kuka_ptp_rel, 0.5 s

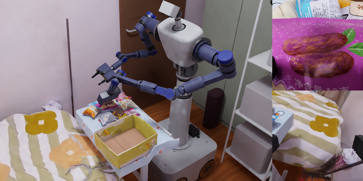R joints -111 67 109 -135 23 32 -10, 444 -437 125, 93 -1 -37, 11 -96 28, 82. L joints 11 117 -32 -39 -55 69 34, 522 -152 115, 2 -50 -86, -100 -3 -1, 63. Camera 1245 1294 1315, -46 -68 -56, -83 56 0

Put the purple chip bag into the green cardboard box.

L: PTP_REL {A1 -1.25, A2 -4.52, A3 -2.09, A4 -7.37, A5 -0.91, A6 5.27, A7 -1.31}
L: GRIP(60.6)
